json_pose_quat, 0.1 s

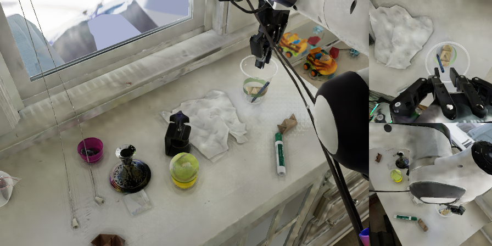R 611 -113 137, -7 8 -99, 47 -88 -11, 27. Camera -6 360 744, 62 -26 -74, -39 -92 0
{"arm": {"position": [0.611, -0.113, 0.137], "rotation": [0.049, -0.968, -0.244, 0.026], "gripper": 0.027}}

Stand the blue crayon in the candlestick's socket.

{"arm": {"position": [0.614, -0.117, 0.134], "rotation": [-0.004, -0.977, -0.187, 0.102], "gripper": 0.020}}
